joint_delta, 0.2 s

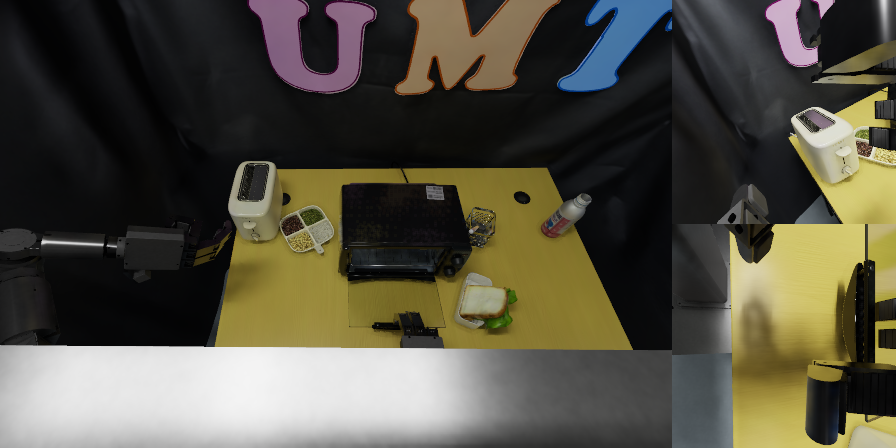R joints -112 115 -138 20 45 84 142, 216 -164 75, -1 24 -97, -83 53 14, 124, tips -60 -28 152, -104 -172 146, -83 -196 141, -6 -90 64. L joints -91 -74 -124 76 -71 -108 3, 461 381 304, 84 33 -44, 33 -94 -7, 128, tips -62 48 146, -95 191 126, -74 219 119, -11 105 32. Torso joints 284. Base. Camera 61 0 965, 53 1 -85, 1 -100 0

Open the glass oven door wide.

R503504499496508497493500t500500500i500500500m501502501r500500500 L500500497511498494489500t500500500i500500500 T495
